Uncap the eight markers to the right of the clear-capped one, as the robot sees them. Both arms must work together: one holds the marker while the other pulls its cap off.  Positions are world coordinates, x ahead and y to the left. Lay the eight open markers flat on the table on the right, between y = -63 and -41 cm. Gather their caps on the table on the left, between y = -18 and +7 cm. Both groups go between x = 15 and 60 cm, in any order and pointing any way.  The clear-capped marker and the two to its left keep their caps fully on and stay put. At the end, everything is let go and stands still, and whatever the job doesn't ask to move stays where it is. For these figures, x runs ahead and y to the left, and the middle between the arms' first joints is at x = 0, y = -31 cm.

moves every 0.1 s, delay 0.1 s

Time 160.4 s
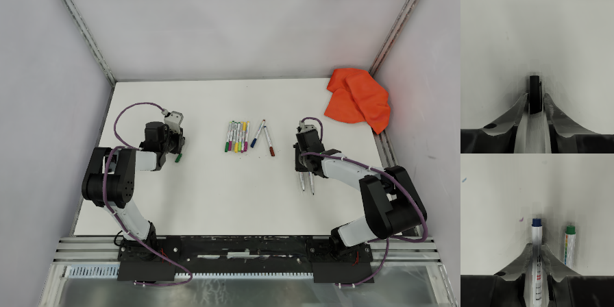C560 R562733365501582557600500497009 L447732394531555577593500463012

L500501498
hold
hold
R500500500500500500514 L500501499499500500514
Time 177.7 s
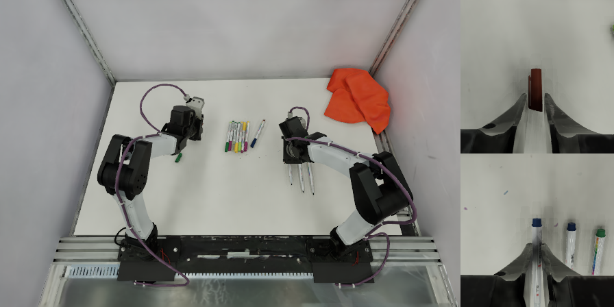C560 R552729368503587549600500494009 L465729405528559576594500465013

R503507492 L503506505503502498490
R502507493 L502506504502502498490
R502506494 L502506503502502498490
R501506496 L501507502
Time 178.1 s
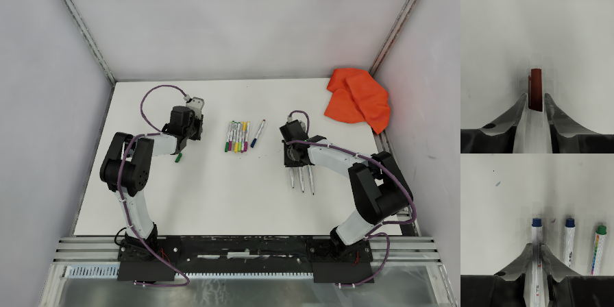C560 R553732366503588547600499495009 L464731407529558576593500464013

R501505496 L502506502
R500502497 L503504500
R500500498 L503502499
R500499498 L504500499
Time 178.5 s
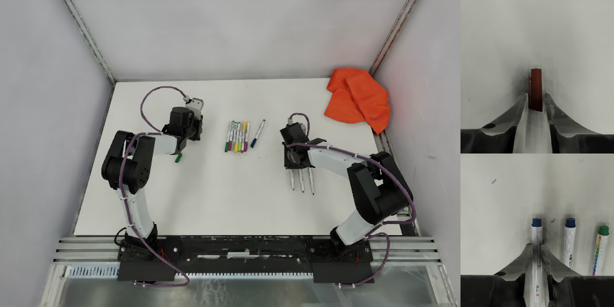C560 R554734366503588548600499495009 L464733408529558576593500464013

R500499497 L503500499
R500500497 L503501498
R500499497 L503501498
R500499497 L502502497
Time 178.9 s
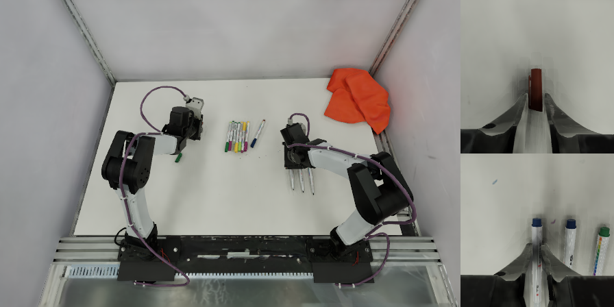C560 R554734366502588548600499496009 L464732409530556577593500463013

R500499498 L501504496
L500505496
L499505496
L499505496
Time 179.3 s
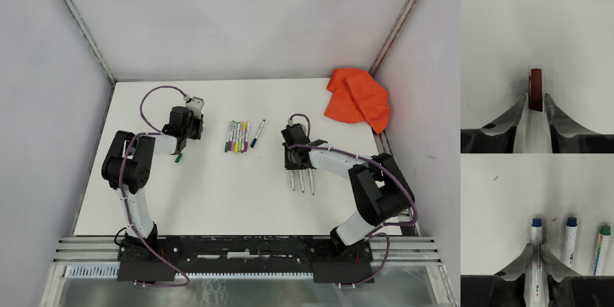C560 R554734365501588548600500497009 L465732409531555577593500463013

L500504496
L500503498
L500502499
hold
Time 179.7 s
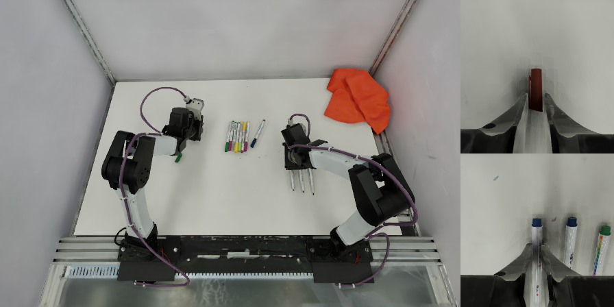C560 R554734365501588548600500497009 L465733408531556577593500463013

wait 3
R500499500500501500514 L500500500500499500514
R500499500500501500513 L500500500500499500510
R500499500500501500512 L499500500500499500509
hold
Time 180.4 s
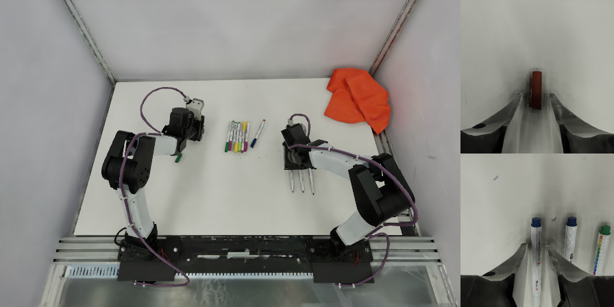C560 R554734365501588548600500497021 L465733408531556576593500463023

hold
hold
R500476501 L499476500
R500452501 L500453500
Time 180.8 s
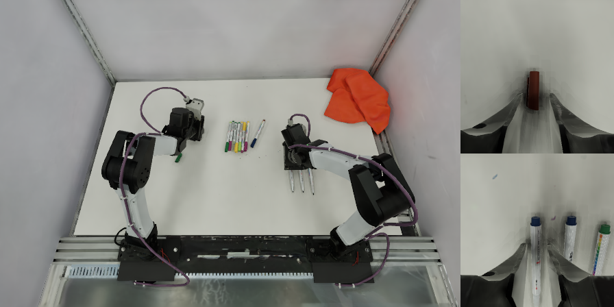C560 R554734365501588547600500497021 L465733408531557576593500463023

R494450513501503500500 L510449489500500499500
R488459525502506501500 L521444484503500496500
R487483526499508499500 L529452478504500495500
R489503524495509497500 L536472468500500495511
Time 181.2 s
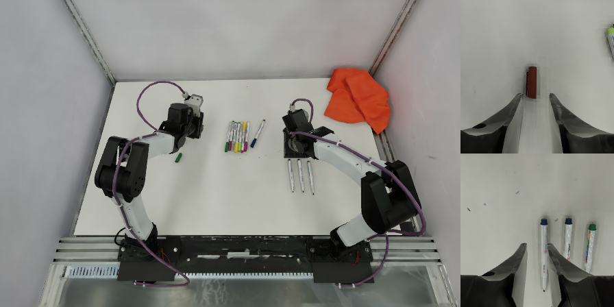C560 R551718371500585552600503495021 L466723405531557576593499463023

R488510526494510496500 L534489461497499495511
R484507530496510497500 L531494460496498496509
R487504523499507498500 L519492473498497496500
R487504523499507498500 L520487475500497496500
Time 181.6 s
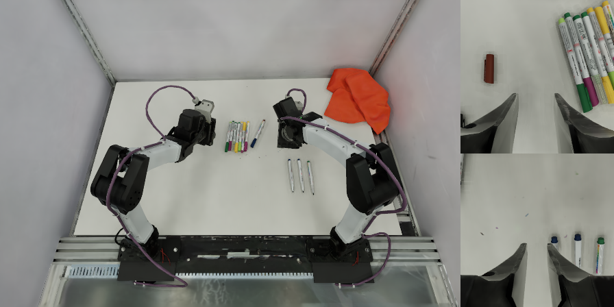C560 R547719379505587548599501486021 L478721394535558574592495461034

R488506524499508498500 L522486474501497495500
R483506533499509498500 L528487467501498495500
R487509524499507498500 L523486475501498495500
R488510521499507498500 L522486477502497495500
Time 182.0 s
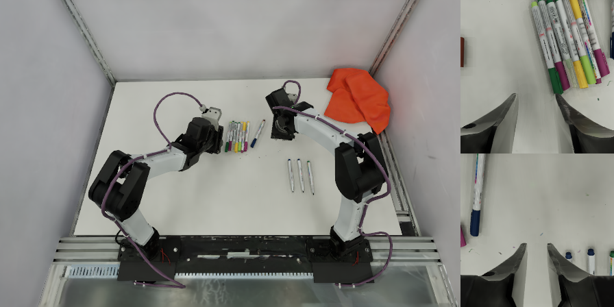C560 R543718388508587548598502480021 L485722385536559572592492461034

R487510522499508497500 L521487477502496494500
R483509532499509498500 L527489469501497494500
R486510524499507498500 L523487476502498495500
R488514520498507497500 L523485479502497494500
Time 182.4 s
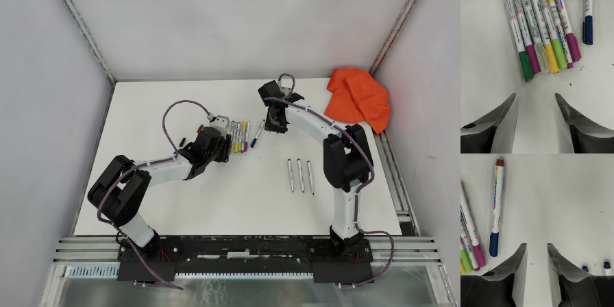C560 R539719396511587548596503473021 L492722376538559571591489461034

R489515519498508496500 L522486478502496494500
R485514527499509497500 L525489472502496494500
R488515521499507497500 L521489476502497494500
R493518513497506497500 L516489481502496494500
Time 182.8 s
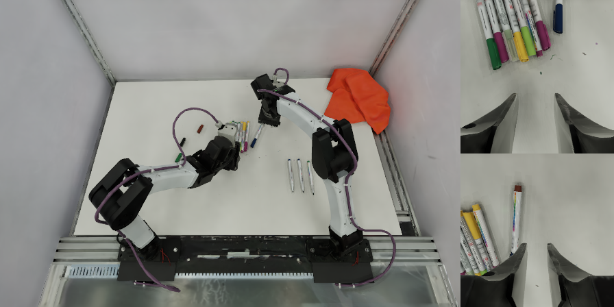C560 R535720404514587547594503467021 L500722368540559571591486461034

R496518509497506496500 L512488488502495494500
R494516511498506497500 L513488488503496495500
R494517510499505497500 L514488488503497495500
R496518506498504496500 L511489490502497495500
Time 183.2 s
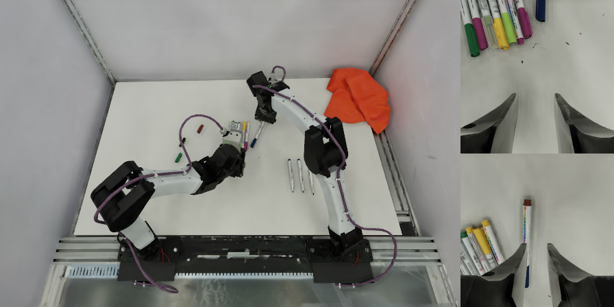C560 R533722408516587546593503462021 L504723363540559571591484462034

R496516504498503496500 L508490493502497496500
R496514505499503497500 L507491494502497496500
R496514504499503497500 L507492494502498497500
R496514504499503497500 L508493493502498497500
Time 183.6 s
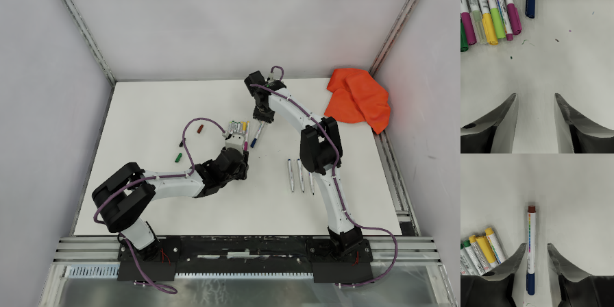C560 R532725410518588545591502459021 L507722360540557571591482463034

R496514505499502497500 L507494493502499497500
R497513503499502497500 L505494495502498498500
R498513500499501496500 L503494498
R499511499499501496500 L502494499
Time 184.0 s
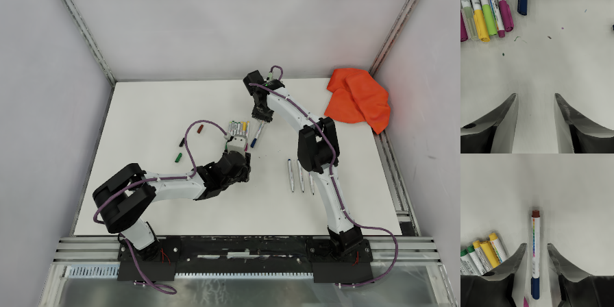C560 R531726412518588544591502458021 L508722358541557571591480463034

R498511500499500497500 L501494500
R498510500499500497500 L502494500
R498511500499500497500 L502494499
R499510500499500497500 L502495499
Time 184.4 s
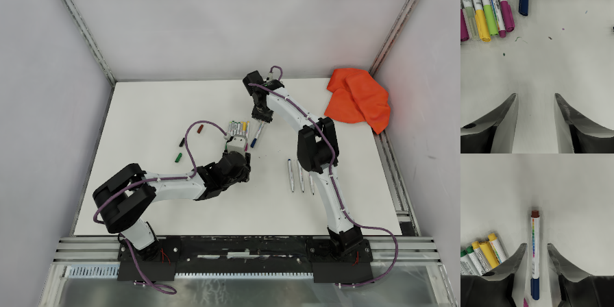C560 R531726412519588544590502457021 L508722358540556572591481464034

R499507498 L501495500
R500502500 L501495501
R501498501 L501495501
R501497502 L501496501
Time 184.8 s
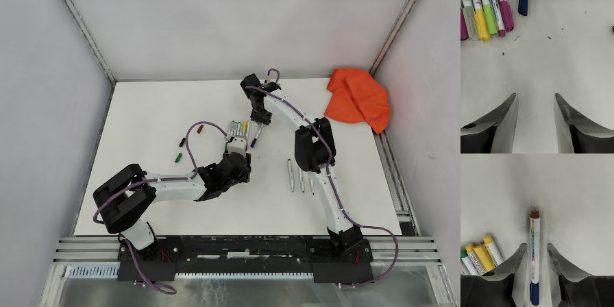C560 R531729411521588543591499458021 L509722358540556573592481465034

R501498501 L501496501
L501496501
L501496501
L501496501
L501497501
L501498500
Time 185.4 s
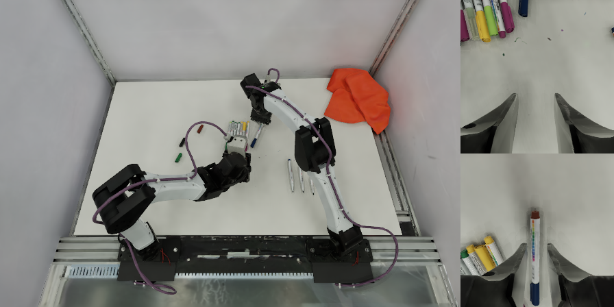C560 R531729411522588543591498458021 L509721358540555573592481465034

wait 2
R499504502
R498507502
R498509503
R498512503
R499516502
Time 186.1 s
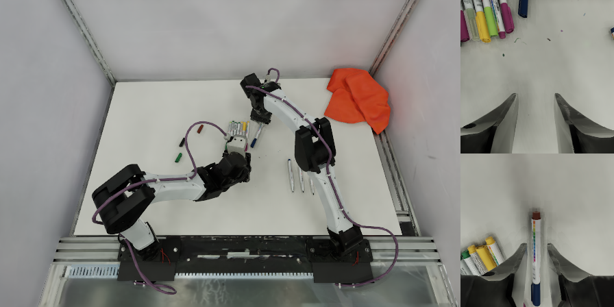C560 R530729412521587544591499458021 L509721358540555573591480465034

R500517500
R500519499
R501521497
R502520497
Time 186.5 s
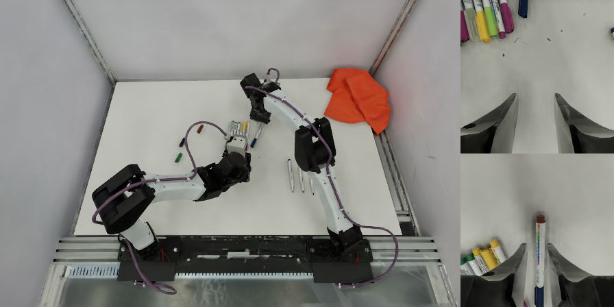C560 R530729413520587545591501458021 L509721358540555573591480465034

R502522496497501499500
R502522495497501499500
R502520495497500499500
R503519495497500498500
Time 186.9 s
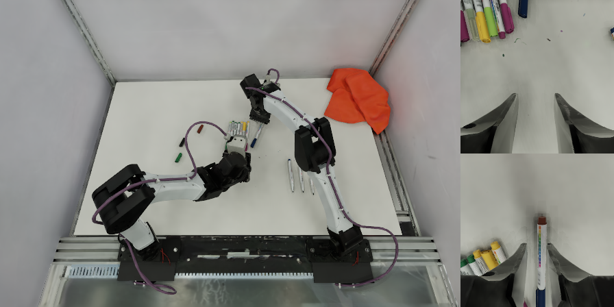C560 R530730413520587546590502457021 L509721358540555573591480465034

R502517496497500498500
R502515496497500498500
R502515496497500499500
R502514496
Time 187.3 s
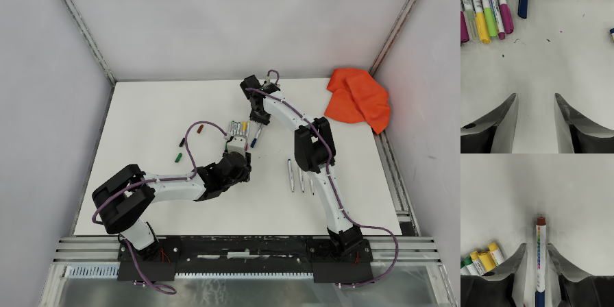C560 R530731413520587545590501457021 L509721358540555573591480465034

R502510497
R501505498
hold
hold
